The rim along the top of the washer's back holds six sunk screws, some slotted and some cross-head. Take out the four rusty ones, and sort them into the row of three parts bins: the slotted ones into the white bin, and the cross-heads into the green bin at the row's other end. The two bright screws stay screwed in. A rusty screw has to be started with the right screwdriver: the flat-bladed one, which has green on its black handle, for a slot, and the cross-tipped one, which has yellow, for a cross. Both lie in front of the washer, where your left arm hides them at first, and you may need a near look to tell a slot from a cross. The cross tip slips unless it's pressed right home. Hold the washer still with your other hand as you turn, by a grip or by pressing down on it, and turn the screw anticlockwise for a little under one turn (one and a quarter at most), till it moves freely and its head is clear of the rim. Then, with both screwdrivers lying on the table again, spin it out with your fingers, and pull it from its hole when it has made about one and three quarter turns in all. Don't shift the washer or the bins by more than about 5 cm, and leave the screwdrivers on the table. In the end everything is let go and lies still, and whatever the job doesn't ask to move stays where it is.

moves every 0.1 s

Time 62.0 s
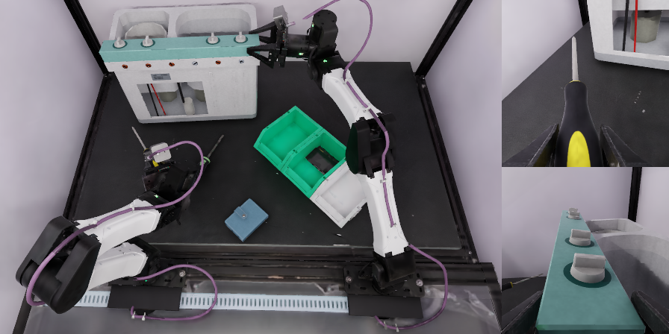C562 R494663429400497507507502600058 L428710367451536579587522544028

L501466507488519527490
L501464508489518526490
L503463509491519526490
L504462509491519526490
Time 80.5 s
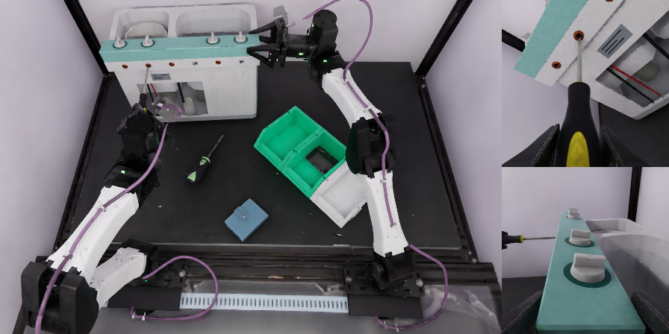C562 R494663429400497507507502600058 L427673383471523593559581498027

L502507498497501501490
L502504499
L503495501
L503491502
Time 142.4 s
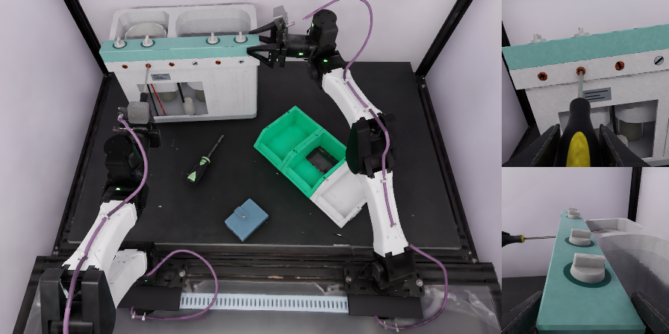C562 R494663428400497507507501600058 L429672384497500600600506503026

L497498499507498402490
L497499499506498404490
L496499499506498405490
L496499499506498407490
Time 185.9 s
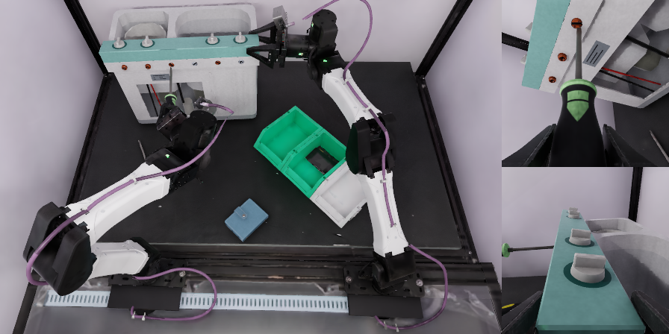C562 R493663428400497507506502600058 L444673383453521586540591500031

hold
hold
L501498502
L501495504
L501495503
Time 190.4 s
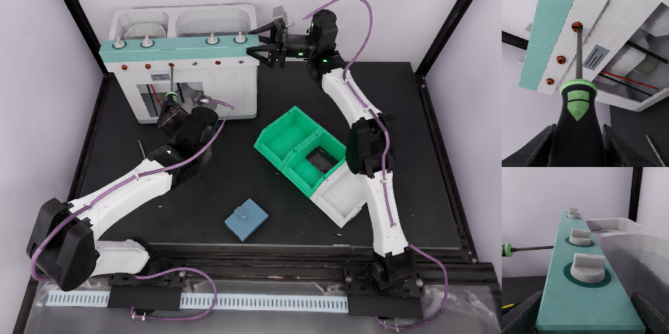C562 R493663428400497507506502600057 L445673384453522586544590501031

L500496499
L501497499
L501499500
hold
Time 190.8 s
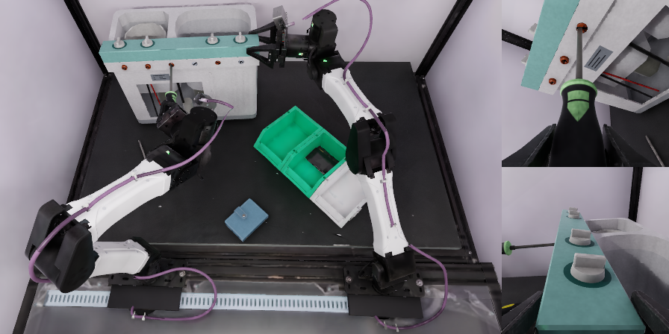C562 R493663428400497507506501600057 L445672384453521586545589503031

hold
L501501501
L501503502
L501502504499499501490
L501501506
L502501506
L502501505
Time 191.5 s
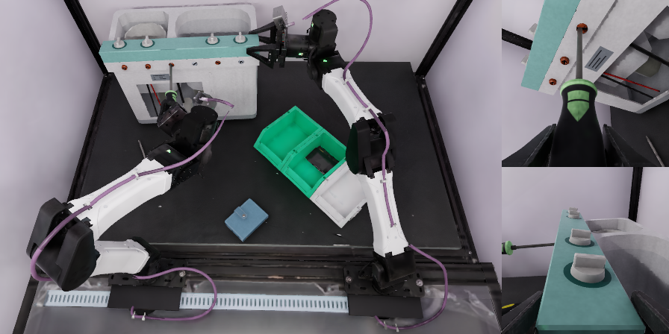C562 R493663428400497507506501600057 L445672385453521585545589503031

L502501504
L502501503
L502501503
L502501503
L502501503
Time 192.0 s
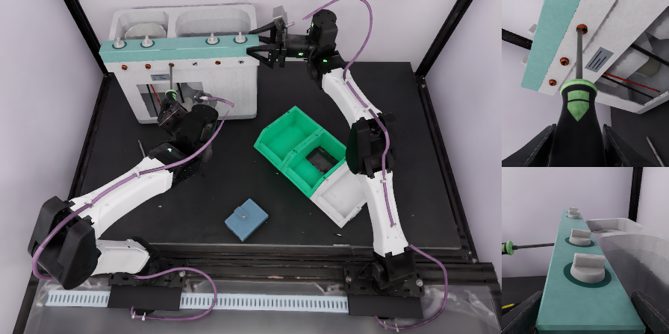C562 R493663428400497507506501600057 L445672385452521585544590503031

L501501502
L501501501
L501501501
L501501501
L501501501
L501501501
L501502501
L501502501
L501501501
L499502501500502501509
L496503502500504501500
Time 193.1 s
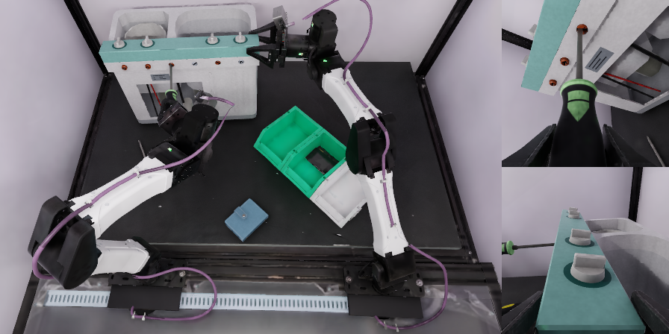C562 R493663428400497507506501600057 L445672385452521585544590503031

L495503502500505502500
L495503501503509501500
L497504501505513501500
L499504501507515500500
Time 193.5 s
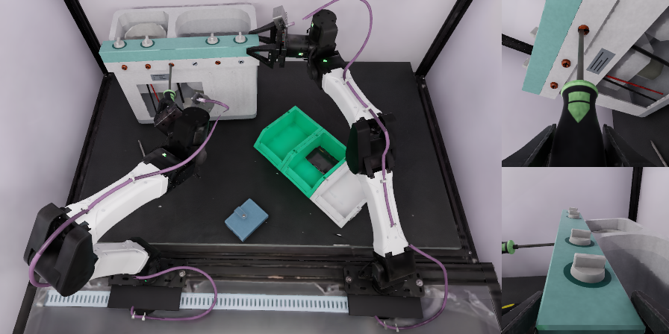C562 R493663428400497507506502600057 L443672385455519587543590502031

L502502502507517501500
L505500502508519501500
L508499502509521501500
L511497502510523500500
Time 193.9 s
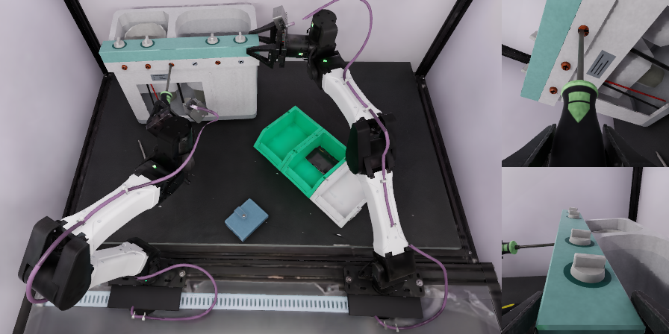C562 R493663428400497507506502600057 L440674386464515592543590502031

L514496501510524500500
L517495501511525500500
L518494501511525501500
L519494501511526501500
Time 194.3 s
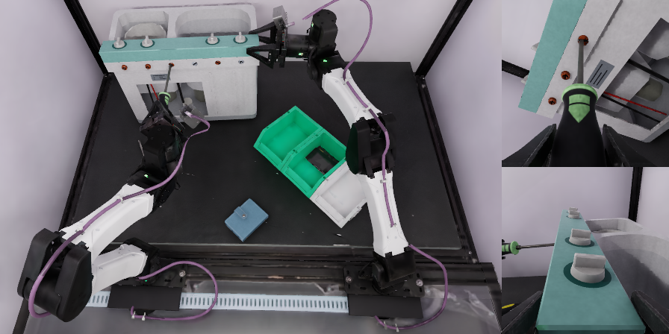C562 R493663428400497507506502600057 L439674386477508597543590502031

L520493500512527501500
L522492500510524501500
L525491499509521501500
L526490499507518500500
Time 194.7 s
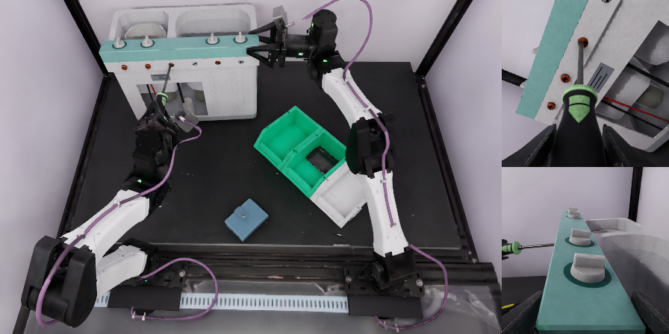C562 R493663428400497507507502600057 L438675387485505599544590502031

L526490499507516500500
L521493498506513501500
L516495497504510501500
L515496497503507501500
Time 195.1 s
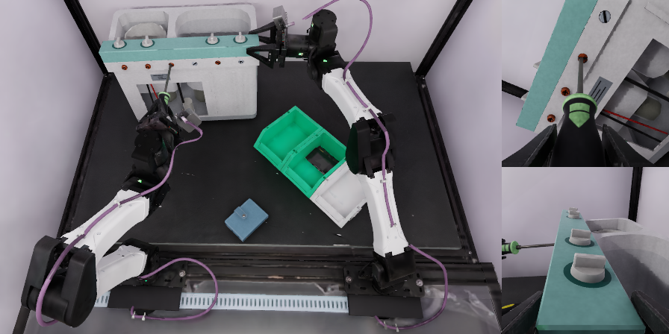C562 R493663428400497507507502600057 L440674387491503600544590502031

L514497497501503501500
L513497497501503501500
L509497498
L502496498
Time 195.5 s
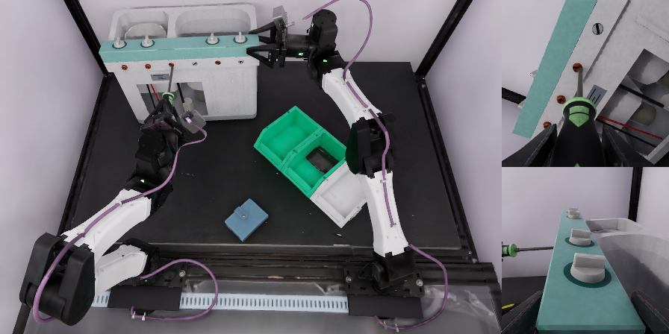C562 R493663428400497507507502600057 L444674387494503600544590500031

L501497498
L501497498
L501497498
L501497498
L501497498
L500497499
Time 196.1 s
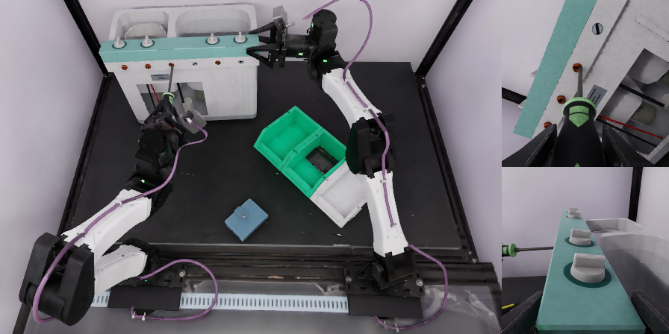C562 R493663428400497507507502600057 L444674387493503600543590501031

L500497499
L500497499
L500497499
L500497499
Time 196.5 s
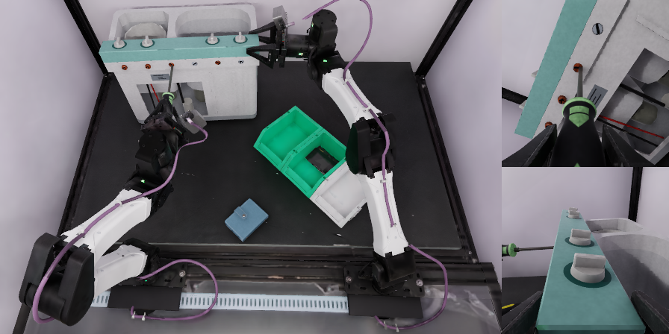C562 R493663428400497507507502600057 L444673386493502600543590501031

L500498499
hold
hold
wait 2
L502499500500499496490
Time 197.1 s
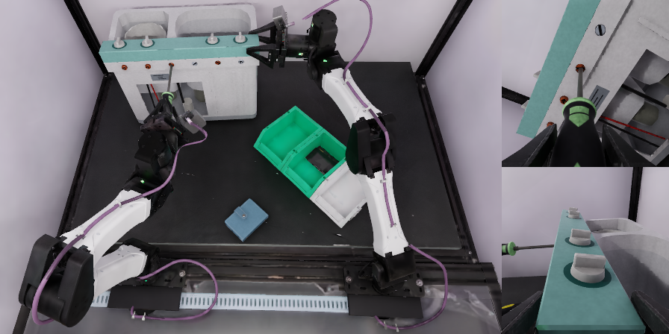C562 R493663428400497507507502600057 L444673386493502600543590501031

L504498500499497492490
L504499500500497470490
L503498501501498449490
L502499502503500432490
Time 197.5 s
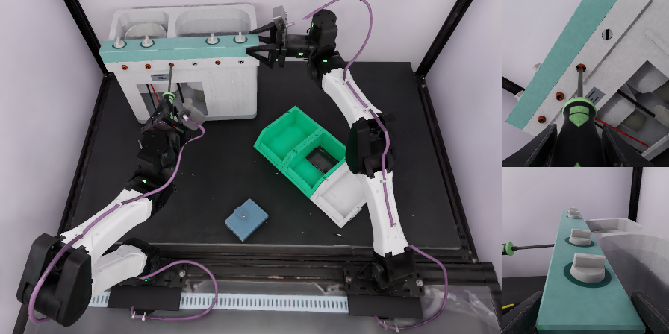C562 R493663428400497507507502600057 L444672386491503600564577504031

L501500502503501423490
L501500501504502418490
L501500501504502416490
L502500501504503415490
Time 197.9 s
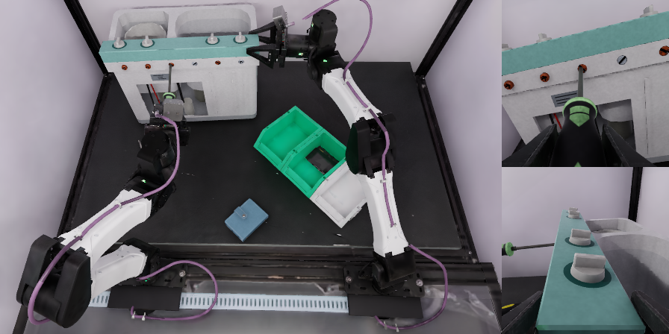C562 R493663428400497507507502600057 L445672385493503600599516507031

L502500501504504414490
L502500502504504414490
L502501502505504414490
L502502501505504414490
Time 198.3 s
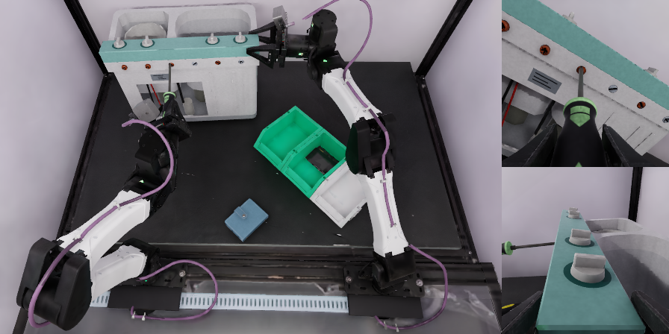C562 R493663428400497507507502600057 L445672385495502600581442505031

L501503501505504414490
L500504501505504415490
L498510501502503416490
L497515500501503416490
